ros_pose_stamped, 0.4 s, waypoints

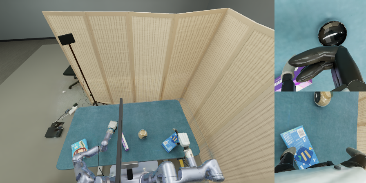R 300 -400 236, 50 36 -79, 83 7 55, 104, tips 1 72 132, -8 165 132, -17 81 89, -32 82 77, -48 77 69. L 504 166 66, 3 -22 -98, 97 -24 8, 86, tips 14 77 132, 27 153 141, 39 79 103, 47 80 80, 66 76 77. Camera -76 -56 1246, 69 -4 -73, -7 -100 -2
right_pose: {position: {x: 0.2999, y: -0.3996, z: 0.2359}, orientation: {x: 0.605, y: 0.728, z: 0.312, w: 0.081}}
right_gripper: {position: 0.1040}
right_thumb: {thumb_x: 0.0013, thumb_y: 0.0720, thumb_z: 0.1324}
right_index: {index_x: -0.0080, index_y: 0.1654, index_z: 0.1322}
right_middle: {middle_x: -0.0172, middle_y: 0.0807, middle_z: 0.0890}
right_ring: {ring_x: -0.0324, ring_y: 0.0818, ring_z: 0.0771}
right_little: {little_x: -0.0484, little_y: 0.0765, little_z: 0.0691}
left_pose: {position: {x: 0.5039, y: 0.1656, z: 0.0663}, orientation: {x: 0.785, y: 0.610, z: -0.054, w: 0.096}}
left_gripper: {position: 0.0856}
left_thumb: {thumb_x: 0.0143, thumb_y: 0.0769, thumb_z: 0.1323}
left_index: {index_x: 0.0268, index_y: 0.1528, index_z: 0.1410}
left_middle: {middle_x: 0.0391, middle_y: 0.0795, middle_z: 0.1029}
left_ring: {ring_x: 0.0473, ring_y: 0.0796, ring_z: 0.0797}
left_little: {little_x: 0.0664, little_y: 0.0757, little_z: 0.0770}

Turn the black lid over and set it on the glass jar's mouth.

left_pose: {position: {x: 0.5422, y: 0.1865, z: 0.0503}, orientation: {x: 0.730, y: 0.660, z: -0.130, w: 0.118}}
left_gripper: {position: 0.0907}
